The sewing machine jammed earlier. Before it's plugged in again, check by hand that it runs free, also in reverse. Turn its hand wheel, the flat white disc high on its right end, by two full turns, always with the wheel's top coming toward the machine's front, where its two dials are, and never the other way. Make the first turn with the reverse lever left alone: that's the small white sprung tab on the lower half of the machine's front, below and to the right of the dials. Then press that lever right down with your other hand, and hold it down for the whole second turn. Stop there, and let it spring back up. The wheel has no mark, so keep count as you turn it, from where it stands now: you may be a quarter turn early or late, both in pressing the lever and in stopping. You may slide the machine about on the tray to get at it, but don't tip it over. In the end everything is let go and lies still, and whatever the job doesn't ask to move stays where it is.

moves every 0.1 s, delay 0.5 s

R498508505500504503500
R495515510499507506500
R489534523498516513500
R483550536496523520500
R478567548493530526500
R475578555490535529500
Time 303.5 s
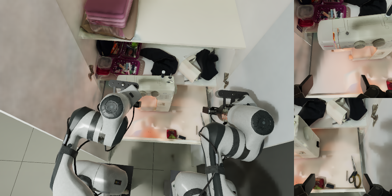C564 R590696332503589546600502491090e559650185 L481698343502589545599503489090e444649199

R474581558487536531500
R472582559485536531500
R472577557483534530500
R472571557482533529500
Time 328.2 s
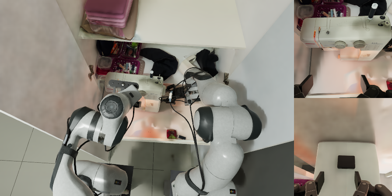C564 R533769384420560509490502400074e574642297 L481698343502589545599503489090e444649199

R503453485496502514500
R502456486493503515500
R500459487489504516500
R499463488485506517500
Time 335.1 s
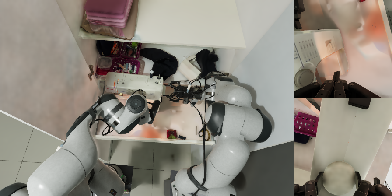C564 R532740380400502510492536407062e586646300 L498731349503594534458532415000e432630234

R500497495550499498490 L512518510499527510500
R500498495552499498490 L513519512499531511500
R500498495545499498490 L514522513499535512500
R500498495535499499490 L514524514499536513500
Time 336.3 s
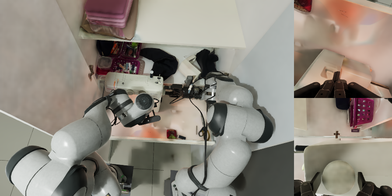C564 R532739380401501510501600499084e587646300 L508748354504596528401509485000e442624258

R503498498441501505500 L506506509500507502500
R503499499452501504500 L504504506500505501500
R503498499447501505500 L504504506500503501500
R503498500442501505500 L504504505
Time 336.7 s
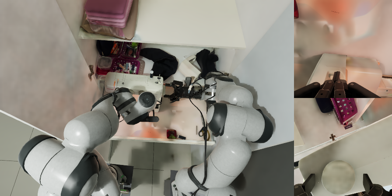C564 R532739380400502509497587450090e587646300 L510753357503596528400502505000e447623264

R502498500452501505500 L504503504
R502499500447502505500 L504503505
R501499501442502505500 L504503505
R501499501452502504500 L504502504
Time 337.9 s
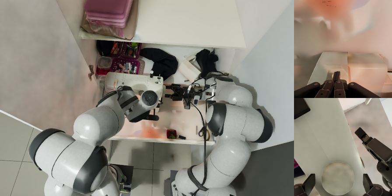C564 R532739379400502507493441419090e586646300 L511755361502596528400500510000e452624268

R501496504457503504500 L504503503
R500496504467503503500 L504503503
R500496504481503503500 L504503502
R501496504490503502500 L504502502
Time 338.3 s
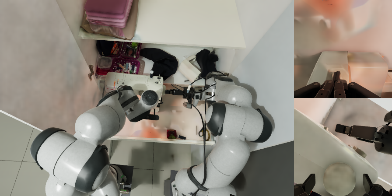C564 R533739379400502507496409460090e586646300 L511756361502596529401499510000e453624269

R501496504496503502500 L504502501
R501496504498503502500 L504502501
R501496504499503502500 L503502501
R501496504499503502500 L502501501
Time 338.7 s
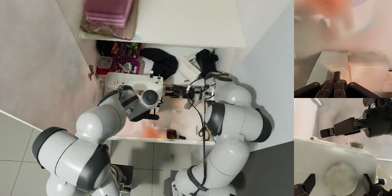C564 R532740379400502507498400497090e586646300 L511756362502596529401499510000e454624269

R501495504499503502500
R500496503499503502500
R499498501
hold
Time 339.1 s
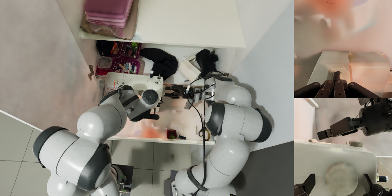C564 R533740379400502507498400500090e585646300 L512756362503596528401500511000e454624270

hold
hold
hold
hold
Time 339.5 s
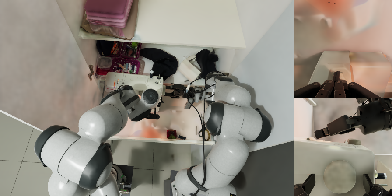C564 R533739380400500509500400501090e585646300 L513756362503596528401500511000e455624270

hold
hold
hold
hold
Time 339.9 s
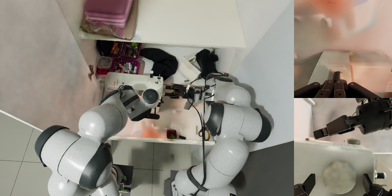C564 R533739380400499510501400501090e585646300 L513756362503596528401500511000e455624270

R501501501503500499460 L500500500
R501501501505500499460 L500500501
R500501501519500498462 L501500502
R500501501533500497478 L501501503
R499499500552499496488 L501501504
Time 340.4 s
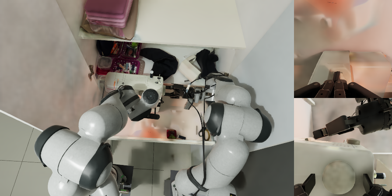C564 R533738380400499510501400501090e585645300 L513756362503596528401500511000e455624270

R499499500563499496488 L501502504
R499499500551499497488 L501502504
R499498500555499497490 L502503504
R499498500560499496490 L502504505
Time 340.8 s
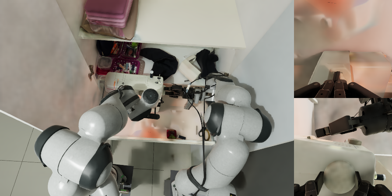C564 R533739380401500510499401488062e585645300 L513756363503596528401500511000e455624270

R499498500550499497490 L502504505
R499498500555498497490 L502504505
R499498499560498497490 L502505505
R499498499549498498490 L502504505
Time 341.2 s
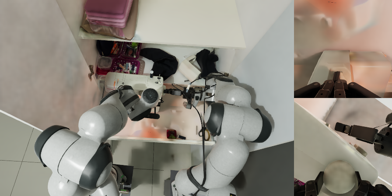C564 R533739380401501510493423437062e585645300 L513756363503596528401500511000e455624270

R499497499555498497490 L502505505
R499497499560498497490 L502505505
R499497498550498497490 L501504505
R499497498555497497490 L501505505
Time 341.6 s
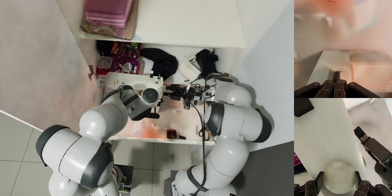C564 R533739380401501511489471405062e585645300 L513757363503596528401500511000e456624271

R499498498560497496490 L502505506
R499498498550497497490 L502505506
R499498497555497496490 L502505507
R499498497560496496490 L501506508
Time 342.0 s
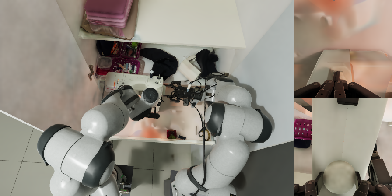C564 R533739380401501512489525404062e585645300 L513757364503596527401500511000e457624271

R499498497550496496490 L501505508
R499498497550496496490 L501506508
R499499497552496495490 L501506509
R499499497545496496490 L501508508
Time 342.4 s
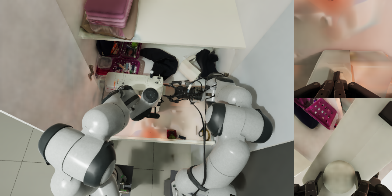C564 R533739380401501513492571430062e586645299 L513758364503596527401500511000e457624272

R499499497535495496490 L501509508
R499499497519495497528 L500510508
R499499497508495498528 L500511508
R499500497489495499528 L500511508
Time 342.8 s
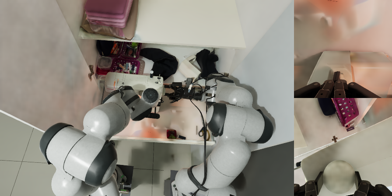C564 R533739381401500514496597476062e586646299 L513759364503596527401500511000e458624272

R500500496474495501517 L500511508
R502501496452495502505 L500512508
R502501497440495503500 L499514508
R502501497451496503500 L499513508
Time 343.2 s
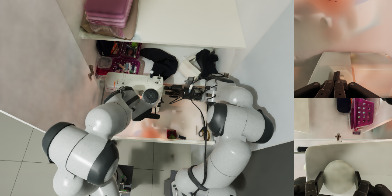C564 R533739381401499514499600500072e587646299 L513760363503596527401500511000e459624273

R502501497446496503500 L499513508
R502501497442496504500 L499513508
R502501497452496503500 L498512508
R502501497447496503500 L498512508
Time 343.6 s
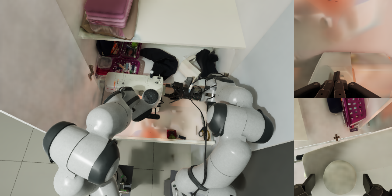C564 R532739380401499513494593463089e587646299 L514761363503596527401500511000e460625273

R502501498442497504500 L498513508
R502500498452497503500 L498512508
R501500498447497503500 L498512508
R500500498442497504500 L498512508
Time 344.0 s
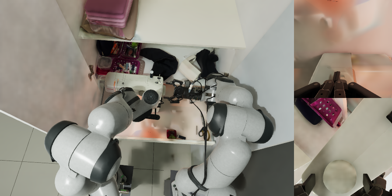C564 R532739380401500512490559420089e587646299 L514762363503596527401500511000e461625274

R500500498452497503500 L498512508
R500499499446497504500 L498512508
R500499499441498504500 L498512508
R501499500452498503500 L498512508
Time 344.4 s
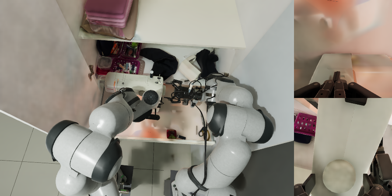C564 R533739380401500512488509401089e587646299 L514763363503596527401500512000e461625274

R500499500446498504500 L497512508
R500499500441498504500 L497512508
R500499500451498504500 L497512508
R500499500452498503500 L497513508
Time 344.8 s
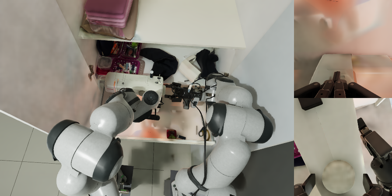C564 R533739380401500511490453412089e586645299 L514764363504596527401500512000e462625274

R500499501450499504500 L497514508
R500499501457499503500 L497515507
R500499501467499502500 L497515507
R500499501481499501500 L497516507
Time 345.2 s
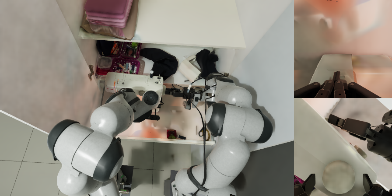C564 R533739380401500511495414450089e586645299 L514764363504596527401500512000e462625274

R500499501490499501500 L497517507
R500499501495499500500 L497518507
R500500501497499500500 L497519506
L497520506
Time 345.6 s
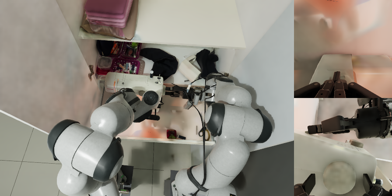C564 R533739380401500511499400492089e585645299 L514764363504596527401500512000e462625274

L497520506
L497521506
L497522506
L497522506
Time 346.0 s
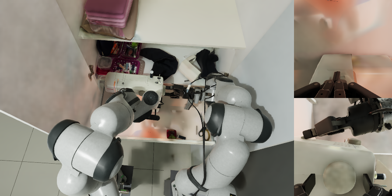C564 R533739380401500511500400499089e585645299 L514764363504596527401501512000e462625274

L497522506
L497522506
L497522506
L497522506
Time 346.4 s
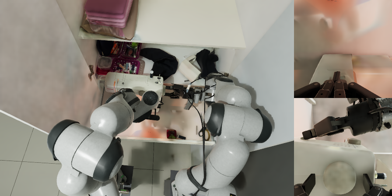C564 R533739380401500511500400501089e585645299 L514764363504596527401501512000e462625274

L497522506
R500501499 L497522506
R500501499 L497522506
R500502499502499500461 L497522506
